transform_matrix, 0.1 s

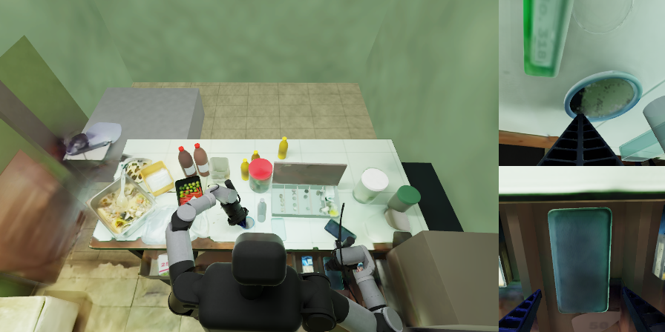R 188 -437 -38, 7 0 -100, 3 -100 0, 87. L 391 52 20, -19 -32 -93, 63 -76 13, 2. Camera -116 -18 1337, 57 3 -82, 3 -100 -2
right matrix: 0.997 0.027 0.072 0.188 0.027 -1.000 -0.001 -0.437 0.072 0.003 -0.997 -0.038; gripper: 0.087
left matrix: 0.751 0.632 -0.191 0.391 0.562 -0.764 -0.317 0.052 -0.346 0.131 -0.929 0.020; gripper: 0.002

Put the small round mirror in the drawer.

right gripper: 0.086
left matrix: 0.755 0.620 -0.213 0.380 0.551 -0.777 -0.305 0.056 -0.355 0.113 -0.928 0.019; gripper: 0.003
